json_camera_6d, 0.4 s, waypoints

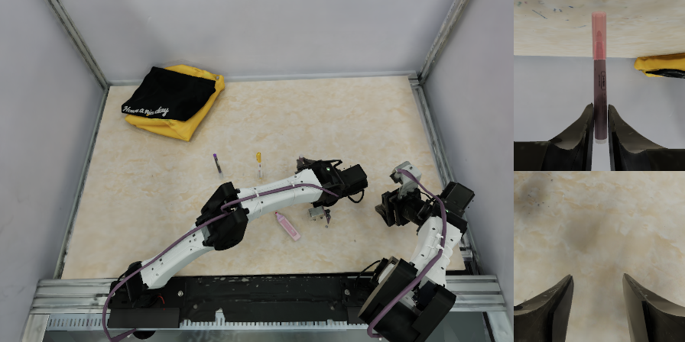R 348 87 938, -39 -34 86, 87 -44 22, 46. L 130 -18 995, -17 -23 96, -96 28 -10, 10. Camera 962, -4 -49 -87
{"right": {"position": [0.348, 0.087, 0.938], "rotation": [-0.309, -0.831, -0.464, 0.869, -0.444, 0.217], "gripper": 0.046}, "left": {"position": [0.130, -0.018, 0.995], "rotation": [0.242, 0.933, 0.268, -0.956, 0.276, -0.098], "gripper": 0.010}}

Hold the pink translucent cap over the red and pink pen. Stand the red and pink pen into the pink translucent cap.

{"right": {"position": [0.357, 0.094, 0.945], "rotation": [-0.321, -0.849, -0.420, 0.882, -0.430, 0.195], "gripper": 0.046}, "left": {"position": [0.129, -0.022, 0.994], "rotation": [0.229, 0.932, 0.283, -0.958, 0.266, -0.103], "gripper": 0.000}}
